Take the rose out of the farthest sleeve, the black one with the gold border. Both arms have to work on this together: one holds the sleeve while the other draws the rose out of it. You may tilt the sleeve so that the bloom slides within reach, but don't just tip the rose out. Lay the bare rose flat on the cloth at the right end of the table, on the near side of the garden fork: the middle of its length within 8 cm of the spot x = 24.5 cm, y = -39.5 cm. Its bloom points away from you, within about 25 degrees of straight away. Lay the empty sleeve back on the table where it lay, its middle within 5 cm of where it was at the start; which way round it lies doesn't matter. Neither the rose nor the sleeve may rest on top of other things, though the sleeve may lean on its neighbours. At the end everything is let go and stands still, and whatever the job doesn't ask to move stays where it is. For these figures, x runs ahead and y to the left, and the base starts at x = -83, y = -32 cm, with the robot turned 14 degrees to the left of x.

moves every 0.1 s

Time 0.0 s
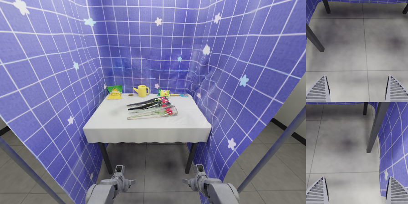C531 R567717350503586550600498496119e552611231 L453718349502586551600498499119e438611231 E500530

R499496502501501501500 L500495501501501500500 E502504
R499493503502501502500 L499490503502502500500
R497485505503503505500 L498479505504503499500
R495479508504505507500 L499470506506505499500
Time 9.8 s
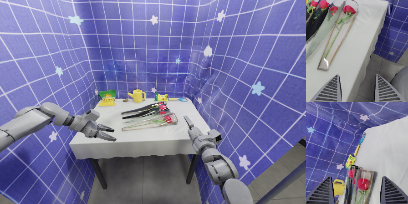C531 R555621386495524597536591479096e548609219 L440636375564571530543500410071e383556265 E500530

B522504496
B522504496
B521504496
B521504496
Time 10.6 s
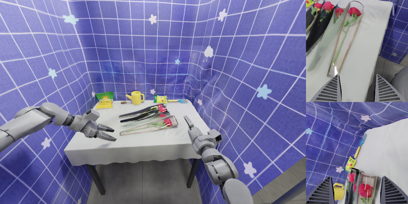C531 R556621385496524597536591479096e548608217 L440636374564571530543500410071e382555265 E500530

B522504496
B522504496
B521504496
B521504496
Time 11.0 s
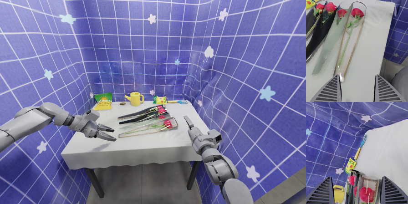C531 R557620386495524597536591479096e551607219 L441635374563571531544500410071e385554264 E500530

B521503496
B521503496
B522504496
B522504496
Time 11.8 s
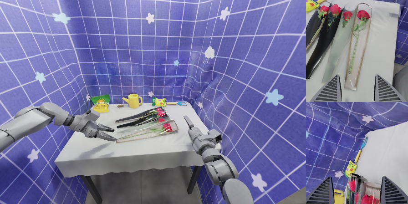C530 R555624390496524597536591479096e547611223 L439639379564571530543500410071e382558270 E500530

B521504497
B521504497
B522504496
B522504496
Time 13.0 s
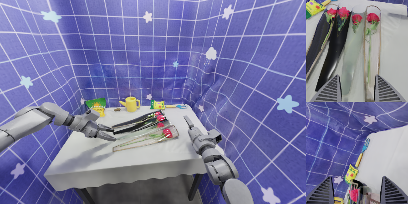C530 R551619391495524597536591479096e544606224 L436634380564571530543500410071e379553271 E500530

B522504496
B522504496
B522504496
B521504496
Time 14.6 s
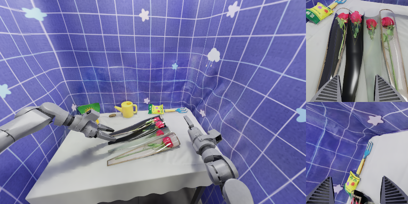C531 R554620388495524597536591479096e548608221 L439635376564571530543500410071e382555267 E500530

B521503496
B521503496
B522503496
B522503497
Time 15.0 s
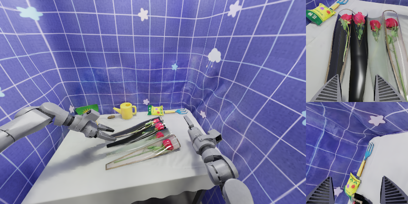C530 R555615389495524597536591479096e547602222 L439630378564571530543500410071e382549269 E500530

B522503497
B522503496
B521503496
B521503496
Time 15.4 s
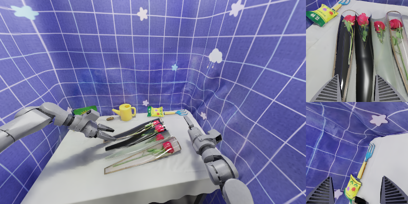C530 R555618389495524597536591479096e548606222 L440633377564571530543500410071e383553268 E500530

B521503496
B522503496
B522503496
B522503496
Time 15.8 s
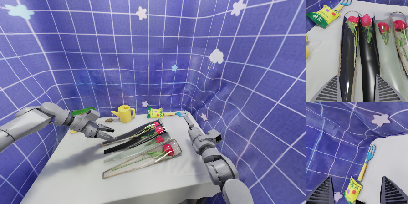C531 R555615390496524597536591479096e547602222 L439630379564571530543500410071e382549270 E500530

B522502496
B522502496
B522502496
B517501497
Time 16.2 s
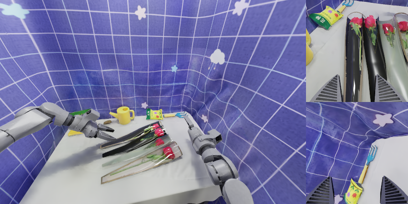C531 R555620387496524597536591479096e547607220 L439635376564571530543500410071e382554267 E500530

B512501499
B507500499
hold
hold
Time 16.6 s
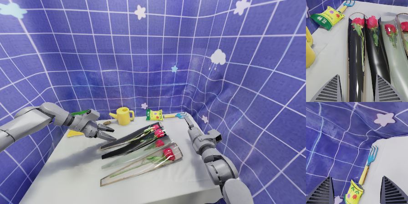C531 R555621389496524597536591479096e547609222 L439636378564571530543500410071e382556269 E500530

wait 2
L501501501
L501502501
L501503501
L500503501
L500504501
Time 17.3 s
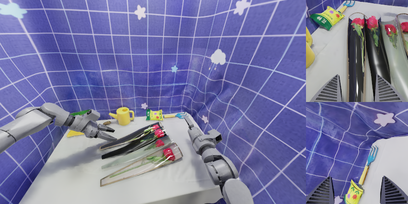C531 R555621389496524597536591479096e547609222 L440637378564571530543499410071e382556270 E500530

L500504501e499495500
L500504501e499494501
L499499503
L500501502
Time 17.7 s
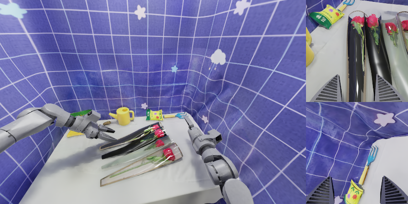C531 R555621389496524597536591479096e547609222 L440638379564571529543499409071e382555270 E500530

L501502501
L501502502
L501503502
L501503502
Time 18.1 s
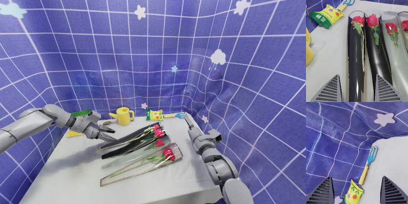C531 R555621389496524597536591479096e547609222 L440639379564571529543499410071e382555271 E500530

L500503501
L500503501
L500504501
L500505501
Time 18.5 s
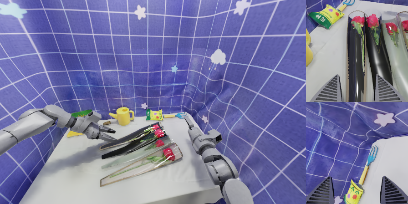C531 R555621389496524597536591479096e547609222 L441640379564571530543499410071e382556271 E500530

L500505501
L500505501e499496501
L499504502501500501500e499496501
L498499504
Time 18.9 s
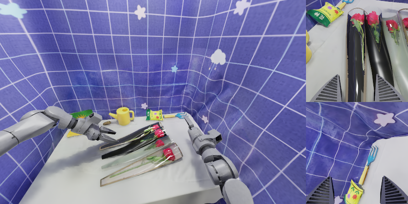C531 R555621389496524597536591479096e547609222 L441642379564571529542500409071e382555272 E500530

L500501502
L500502502
L501503501
L501504501
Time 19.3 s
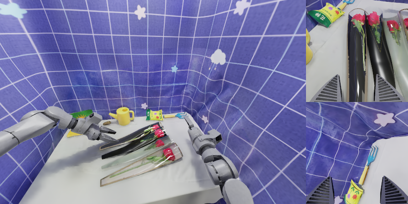C531 R555621389496524597536591479096e547609222 L441642379564571530543500410071e383556272 E500530

L501504501
L500504501
L500504501
L500504502
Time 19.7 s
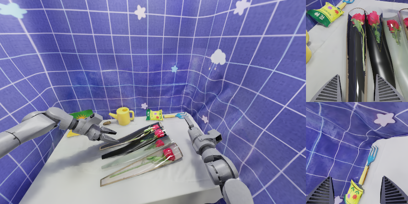C531 R555621389496524597536591479096e547609222 L442643379564571530543500410071e383556272 E500530

L500504502
L500504502
L500504501
L500504501
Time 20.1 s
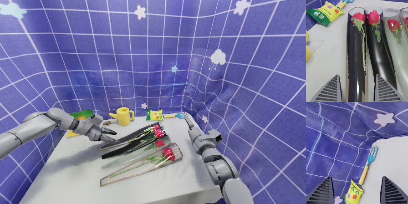C531 R555621389496524597536591479096e547609222 L442644380564571530543500410071e383557272 E500530

L499504501
L499504501
L500504501
L500504501e500496502
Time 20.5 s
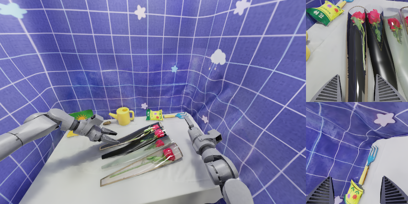C531 R555621389496524597536591479096e547609222 L442646379564571530542500409071e383557273 E500530

L500504502e500496502
L499500504
L500501502
L501502501
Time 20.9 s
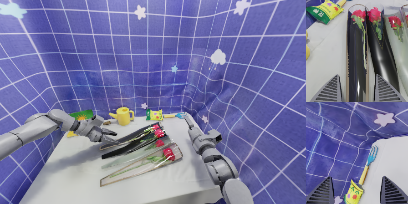C531 R555621389496524597536591479096e547609222 L442646380564571530542500409071e383557273 E500530

L501503501
L501504501
L501503502
L501503502
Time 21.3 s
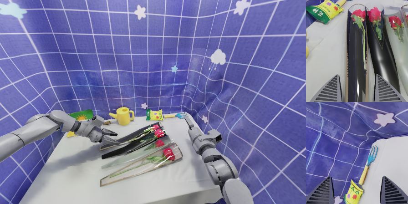C531 R555621389496524597536591479096e547609222 L443647380564571530543500410071e384557274 E500530

L500504501
L500504501
L500504501
L500505501
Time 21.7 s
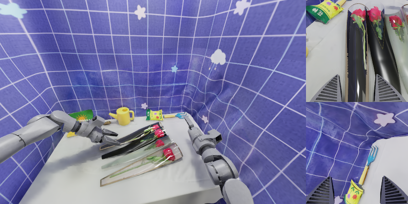C531 R555621389496524597536591479096e547609222 L443648380564571530543500410071e384558274 E500530

L500505501
L500504501
L500504501
L500503501
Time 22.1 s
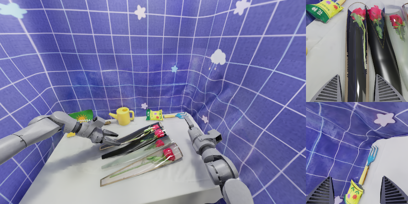C531 R555621389496524597536591479096e547609222 L443649380564571530543500410071e384558274 E500530

L500503501
L499504501
L499504502
L500504502
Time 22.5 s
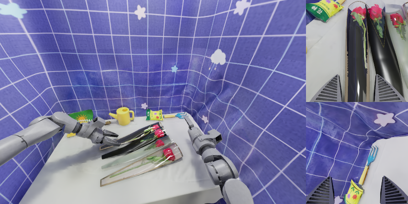C531 R555621389496524597536591479096e547609222 L443650381564571530543500410071e385559275 E500530

L501504501
L500504501e500496502
L499504501e500496502
L498499504
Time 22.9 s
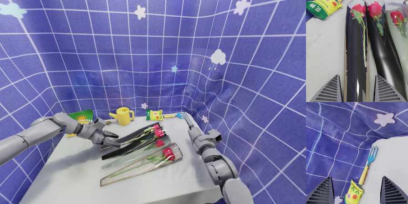C531 R555621389496524597536591479096e547609222 L443652380564571530542500409071e385558275 E500530

L500500502
L500502501
L501502501
L501503501
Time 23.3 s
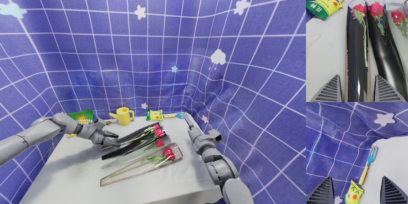C531 R555621389496524597536591479096e547609222 L443652381564571530543500410071e385559276 E500530

L500503501
L500504501
L500504500
L500503500
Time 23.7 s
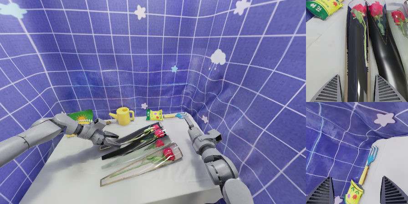C531 R555621389496524597536591479096e547609222 L444653381564571530543500410071e385559276 E500530

L499504500
L499505500
L500505500
L500505500
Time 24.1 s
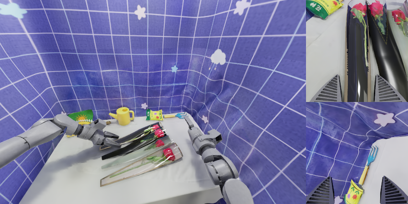C531 R555621389496524597536591479096e547609222 L444654381564571530543500410071e385560276 E500530

L499505500
L499505500
L500500500
hold
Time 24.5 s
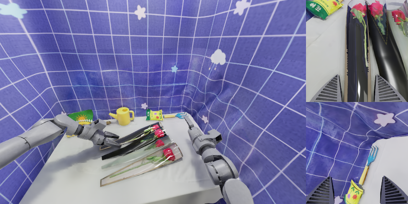C531 R555621389496524597536591479096e547609222 L444654381564570530542500409071e385560276 E500530

hold
L498502501
L498501501
L499501500
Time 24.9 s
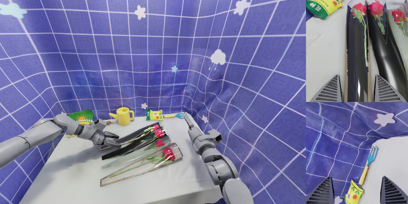C531 R555621389496524597536591479096e547609222 L444654381564571530542500409071e385560276 E500530

hold
hold
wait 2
L500501500500500499460
L500500500500500499460
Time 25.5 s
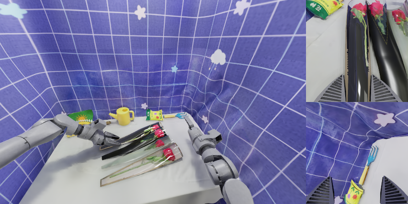C531 R555621389496524597536591479096e547609222 L444654381564571530543500410050e385560276 E500530

L500501500500500500460
L501501500500500500460
L501501500500500500460
L500501499500500500460
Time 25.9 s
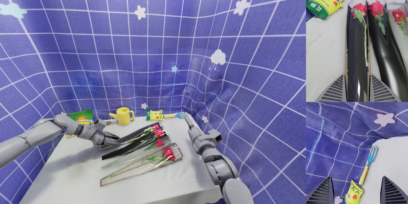C531 R555621389496524597536591479096e547609222 L444654381564570530543500410048e385560276 E500530

L500501499
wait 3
L501496499
L501491499
L500480500500500498490
L501470501501500497490
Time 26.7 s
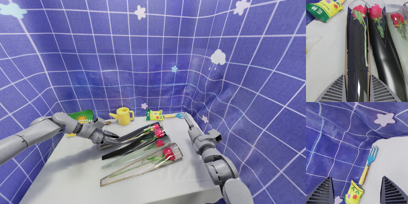C531 R555621389496524597536591479096e547609222 L444649381564570531543500410048e384558275 E500530

L503463503501501498490
L505459503501502498490
L513458512502504500490
L519462517503505502490
